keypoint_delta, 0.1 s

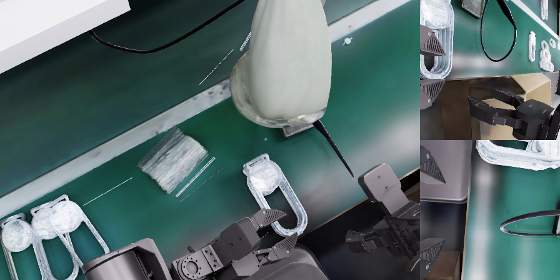R 310 1000 124, -9 98 18, 83 -2 55, 81. L 134 949 111, 69 60 40, 49 1 -87, 35. Camera 1051, 0 96 28, 100 0 0

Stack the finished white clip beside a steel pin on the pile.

R500500500496500497504500502 L468500502498507493487506508
